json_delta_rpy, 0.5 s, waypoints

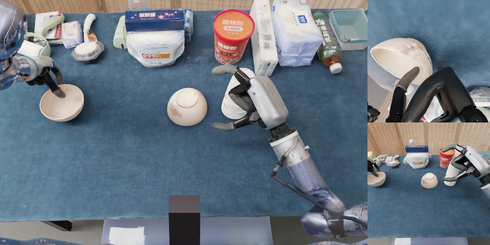R 343 -66 190, 0 100 0, 82 0 57, 98, tips -34 63 141, -32 155 135, -35 79 81, -47 80 67, -56 85 47. L 472 346 38, -7 -61 -79, 89 33 -33, 34, tips 23 93 120, 42 127 134, 33 87 75, 49 84 63, 61 85 46. Camera -1 0 701, 49 1 -87, 0 -100 -1

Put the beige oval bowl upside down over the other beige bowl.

{"right": {"position": {"x": -0.3, "y": 0.0, "z": -0.3}, "rotation": {"roll": 0.1, "pitch": -0.1, "yaw": -0.1}, "grip": 1.00, "thumb": {"thumb_x": 0.1, "thumb_y": 1.5, "thumb_z": -0.4}, "index": {"index_x": -0.1, "index_y": -0.3, "index_z": 0.1}}, "left": {"position": {"x": 0.3, "y": 0.3, "z": 1.6}, "rotation": {"roll": 0.0, "pitch": 0.1, "yaw": 0.0}, "grip": 0.00, "thumb": {"thumb_x": -5.3, "thumb_y": 7.4, "thumb_z": -12.3}, "index": {"index_x": -0.8, "index_y": -14.0, "index_z": -4.3}}}
